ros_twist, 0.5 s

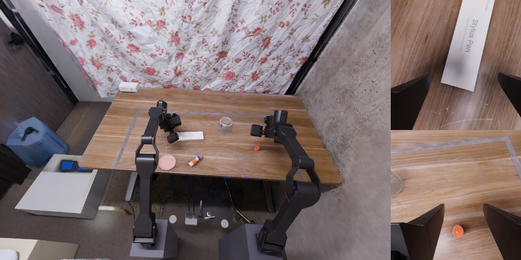R 509 -317 138, 62 -8 -78, -13 -99 0, 49. L 531 196 64, 22 -38 -90, -93 -36 -7, 86. Camera -61 68 856, 62 1 -79, 4 -100 3

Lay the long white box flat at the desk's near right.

right_twist: {linear: {x: 0.000, y: 0.000, z: 0.001}, angular: {x: 0.00, y: 0.00, z: 0.00}}
right_gripper: {position: 0.050}
left_twist: {linear: {x: 0.020, y: -0.036, z: -0.075}, angular: {x: 0.01, y: 0.01, z: -0.01}}
left_gripper: {position: 0.086}
